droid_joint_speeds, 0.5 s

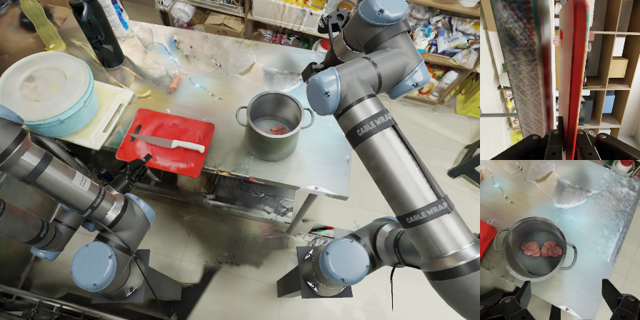R joints -66 -72 -100 -80 87 11, 456 -292 401, 30 7 -95, 21 -98 0, 88. L joints -25 -127 -151 -87 10 95, 420 290 25, 81 -58 2, -2 1 100, 9. Camera -116 -42 1022, 46 -2 -89, -2 -100 1

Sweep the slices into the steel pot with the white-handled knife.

[0.00, 0.00, 0.00, 0.00, 0.00, 0.00, 0.00, 0.01, -0.06, -0.01, 0.09, -0.01, -0.03, 1.00]
